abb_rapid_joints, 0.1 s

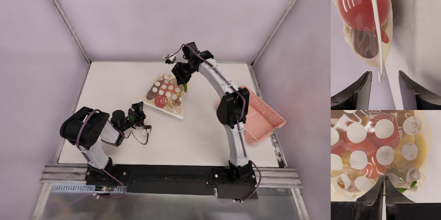R joints 25 132 130 -59 -23 -34, 465 -39 133, 25 53 -81, 90 -43 0, 0. L joints -17 101 13 72 23 99, 343 158 61, 69 -66 -29, -19 22 -96, 38. Camera -121 16 838, 50 2 -87, 2 -100 -1
T_ROB_R: MoveAbsJ [24.8,132.4,130.1,-58.9,-22.5,-33.8], vmax, fine, tool0;
T_ROB_R: g_MoveTo 0.0;
T_ROB_L: MoveAbsJ [-17.5,101.1,12.9,72.2,23.4,98.8], vmax, fine, tool0;
T_ROB_L: g_MoveTo 38.3;

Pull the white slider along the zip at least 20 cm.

T_ROB_R: MoveAbsJ [24.9,133.9,128.7,-61.5,-21.0,-33.6], vmax, fine, tool0;
T_ROB_L: MoveAbsJ [-12.5,102.8,12.3,76.9,35.9,101.2], vmax, fine, tool0;
T_ROB_L: g_MoveTo 38.0;
